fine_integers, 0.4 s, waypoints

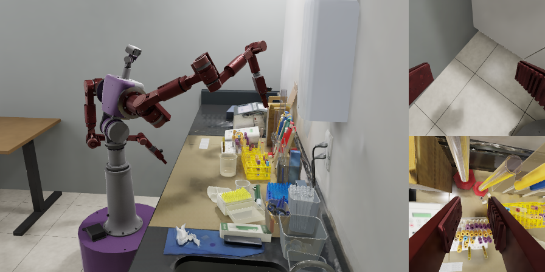R 608 -613 269, 20 -27 -94, -58 -80 11, 27. L 514 405 -398, 58 1 -81, -2 -100 -2, 92. Base. Head -42 33. Camera -698 -1939 762, 53 77 -34, 82 -57 0
60848,-61337,26856,27750,-8730,4030,2706,51377,40512,-39800,-29769,457,-9516,9200,0,0,0,-7315,5769

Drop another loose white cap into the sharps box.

57792,-62581,25510,28057,-8023,3636,2572,51417,40460,-39801,-29759,451,-9528,9200,0,0,-48,-7293,5741
